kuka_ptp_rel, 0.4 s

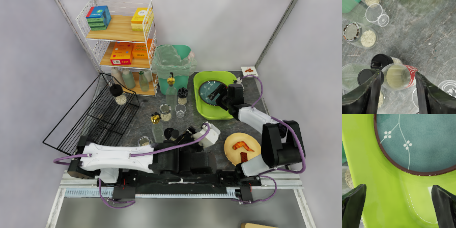R joints 6 90 49 5 -1 40, 419 -222 108, 81 13 -58, -26 -80 -54, 76. L joints -93 92 92 -60 -55 -29, 114 -42 279, 80 -34 -49, -54 -76 -36, 39. Camera -114 17 859, 50 2 -86, 0 -100 -2

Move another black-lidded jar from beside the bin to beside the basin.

R: PTP_REL {A1 0.36, A2 1.94, A3 0.83, A4 4.93, A5 -9.38, A6 -11.73}
R: GRIP(76.1)
L: GRIP(40.4)
